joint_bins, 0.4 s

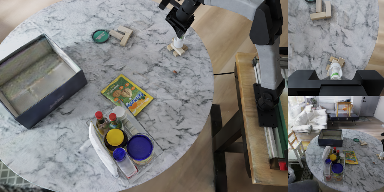R joints -38 122 110 -59 -3 -10, 359 -274 107, 30 -15 -94, -45 -89 0, 31. Camera 468 454 905, 4 -46 -89, -100 -7 -1

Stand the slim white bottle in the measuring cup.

128 129 129 128 128 128 92
